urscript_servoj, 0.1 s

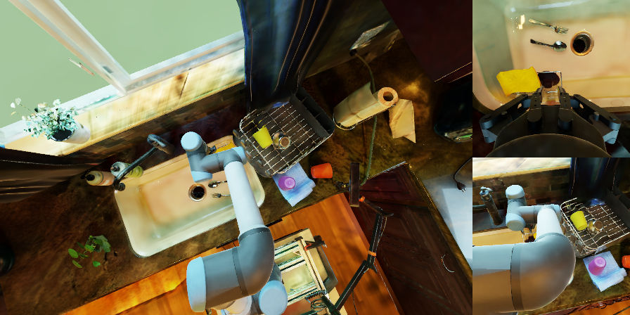R joints -187 -54 89 -122 -92 -182, 671 41 -1, -5 -4 -100, 9 100 -4, 32. Camera 462 -41 1032, 13 -5 -99, -40 -92 0
servoj([-3.2650, -0.9360, 1.5495, -2.1355, -1.6121, -3.1743])
rq_move(159)

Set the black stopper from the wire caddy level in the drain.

servoj([-3.2657, -0.9238, 1.5560, -2.1522, -1.6124, -3.1738])
rq_move(160)
